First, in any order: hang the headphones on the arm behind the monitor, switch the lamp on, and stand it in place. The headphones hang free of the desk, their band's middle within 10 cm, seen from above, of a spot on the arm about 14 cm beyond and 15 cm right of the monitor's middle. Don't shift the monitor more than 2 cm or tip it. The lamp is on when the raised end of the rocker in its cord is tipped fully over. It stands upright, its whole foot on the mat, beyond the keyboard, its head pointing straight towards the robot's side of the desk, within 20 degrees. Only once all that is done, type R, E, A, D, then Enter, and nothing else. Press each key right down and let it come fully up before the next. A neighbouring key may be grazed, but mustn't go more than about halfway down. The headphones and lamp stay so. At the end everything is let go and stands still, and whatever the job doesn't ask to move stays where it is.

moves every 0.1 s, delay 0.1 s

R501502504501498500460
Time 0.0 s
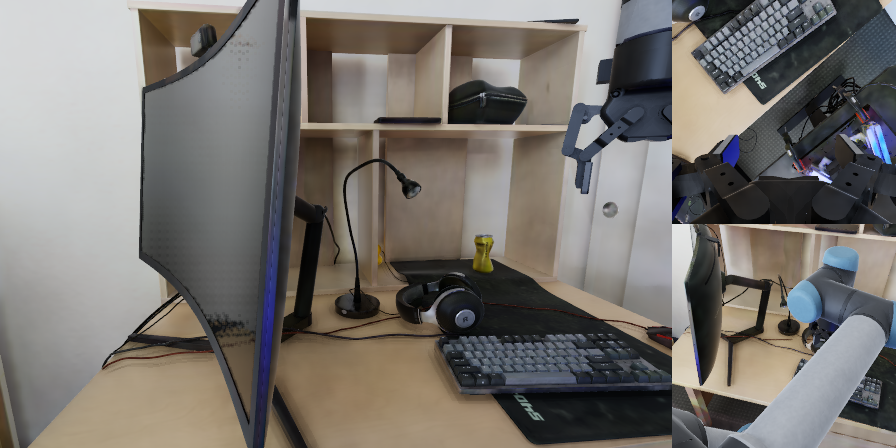C510 R584511343500600502583501445085

R501504507503496501460
R504511517507490502460
R506518526511485503490
R508525537515478505460
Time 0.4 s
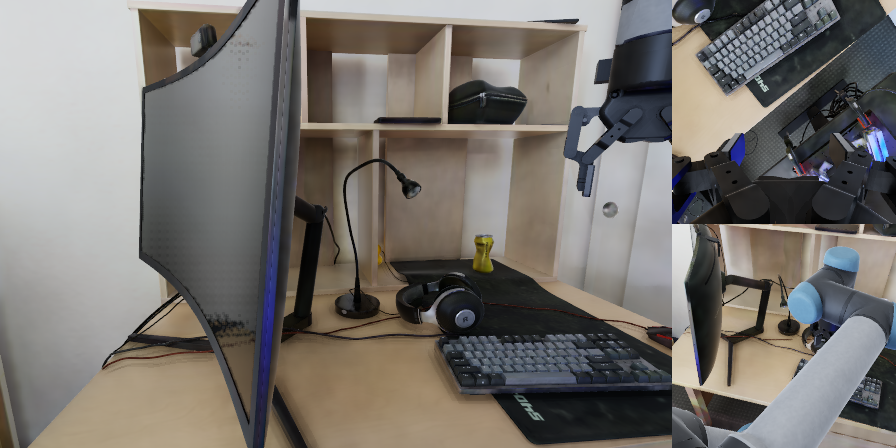C510 R584512346499600506586504449060

R510531545519473506460
R511534551521470506460
R512537554522468506460
R512538555523467506461
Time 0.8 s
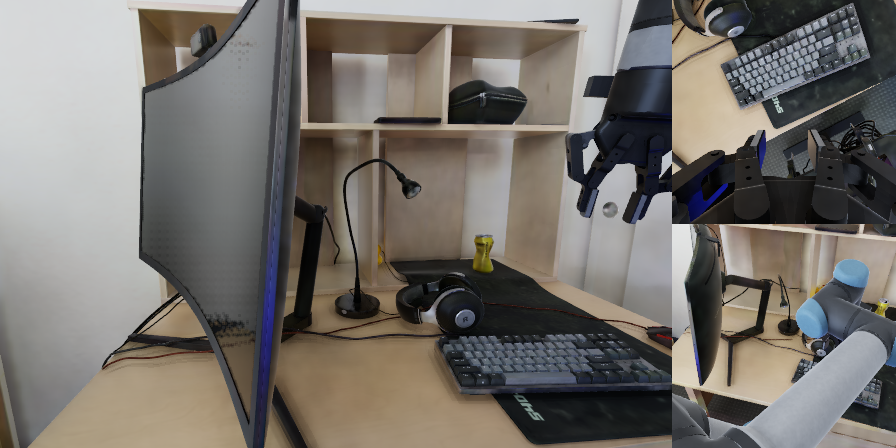C510 R587520359490597523595516475019

R512538556523467507474
R512538556524467507488
R512538556524467507494
R512538555524466507500
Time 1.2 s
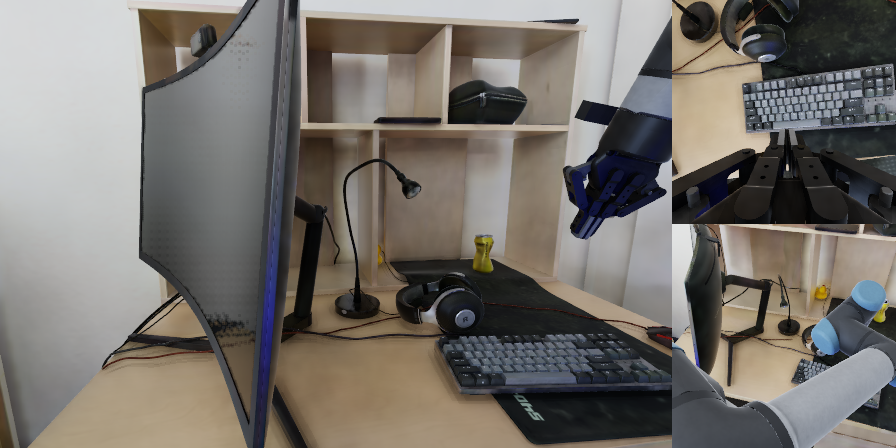C510 R590529373476590537597524506001

R512538555524466507500
R512538555524466507500
R512538555524467507500
R512538554524467507499
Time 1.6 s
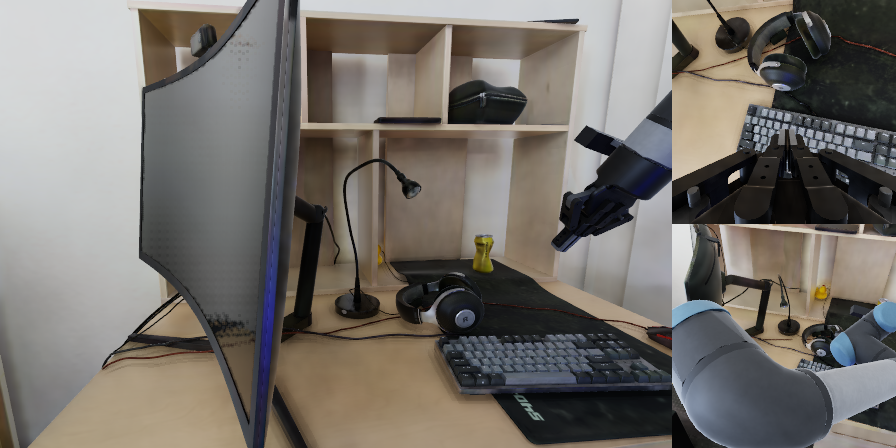C510 R593536385461581544591525535001

R512537555524467507499
R512537555524467507499
R512536555524467507499
R512535554523468507499
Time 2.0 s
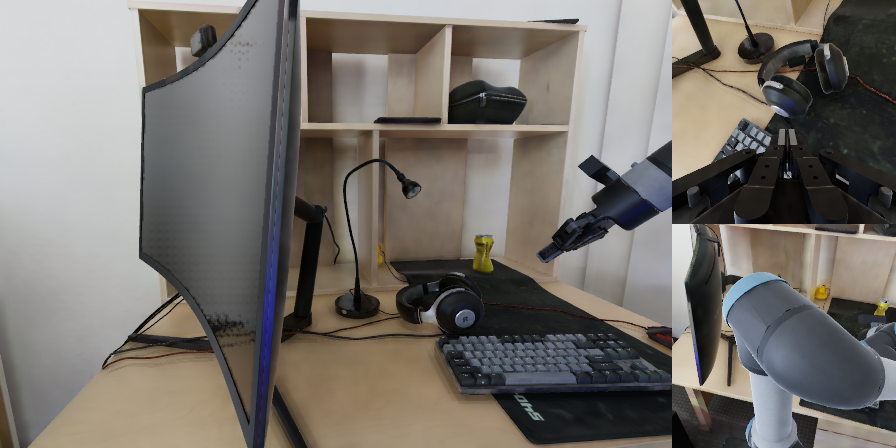C510 R596546400442568545573518566001

R512534552523469507499
R511532547521472507499
R510529542519475506499
R509525535516479505499
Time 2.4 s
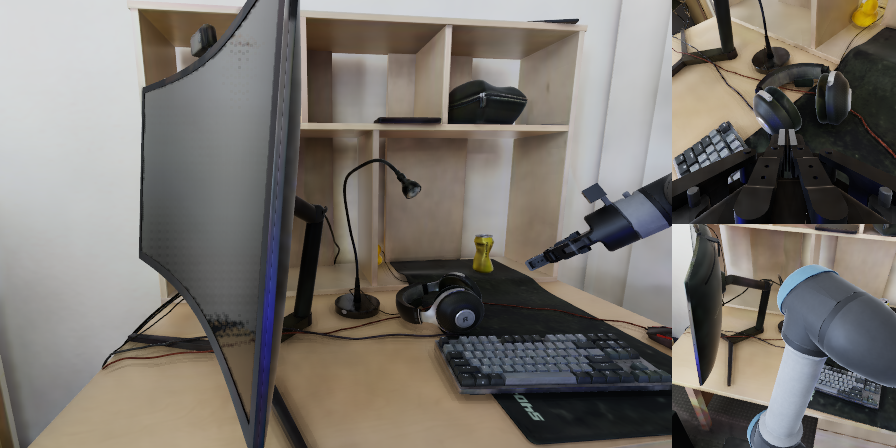C510 R598553412428557540554508584001

R507521529513482504499
R505516522509487503499
R503512516507490503499
R501508510504494502499
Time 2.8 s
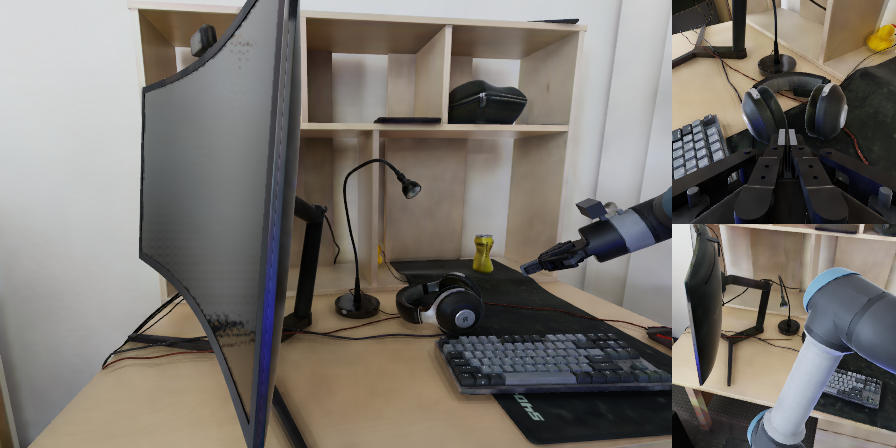C510 R600557418423552536543501590001

R500505505502496502499
R500503502
R499502501
R499502500
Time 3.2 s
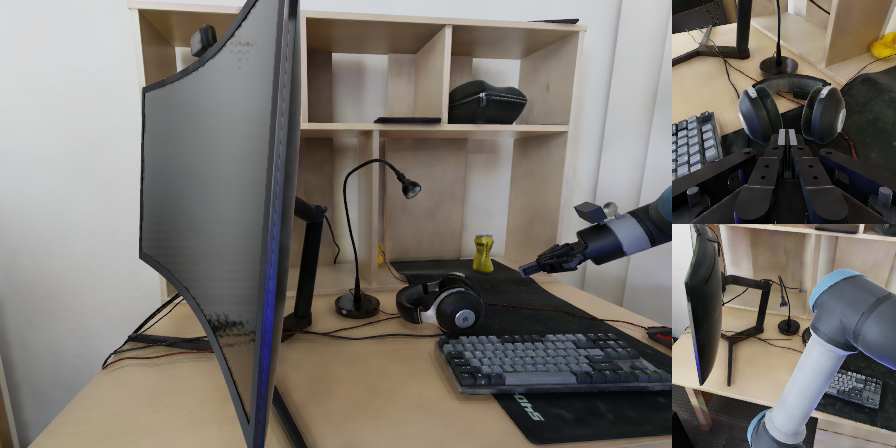C510 R600558419421550535540500591001

hold
hold
hold
hold
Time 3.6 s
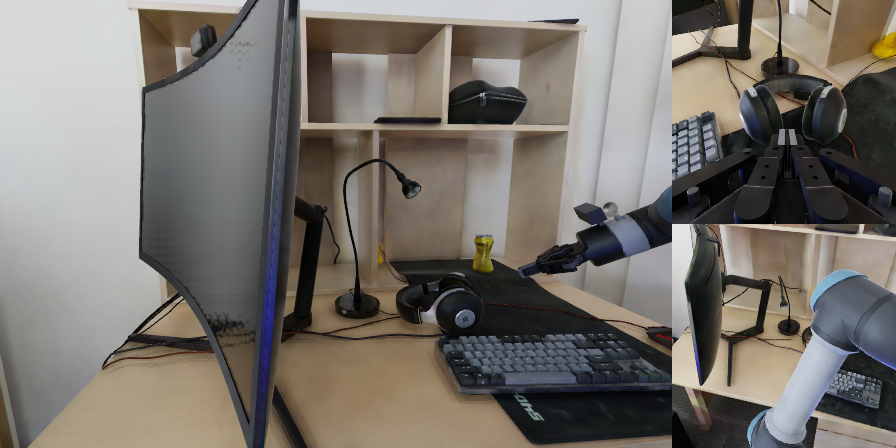C510 R600559419420550535540500592001

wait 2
R497504502
R494508504
R485520508
R478531512500501500499
R470541516
R465548519
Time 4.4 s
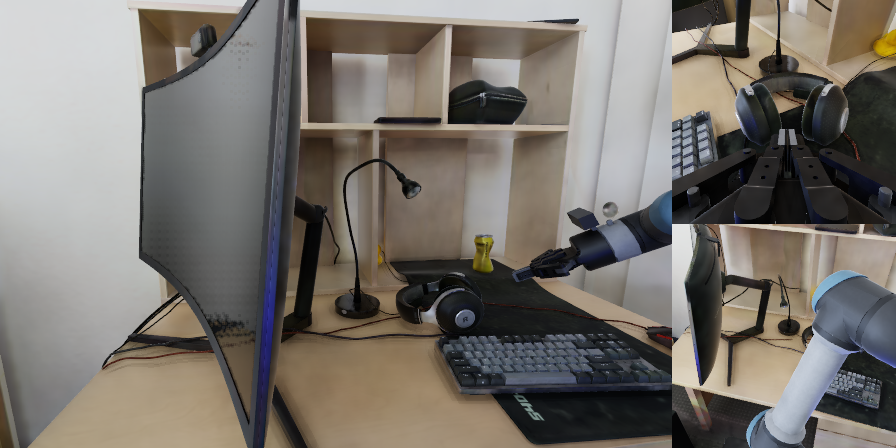C510 R597563421421550535540500591001

R465544518
R466539517
R468531514
R470526513
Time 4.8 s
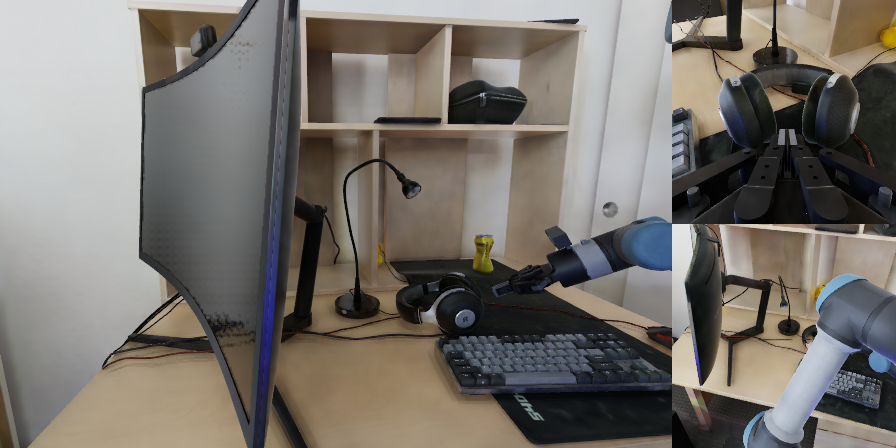C510 R588574426421550535541500591001

R474520511
R477516510
R483512508
R487508506
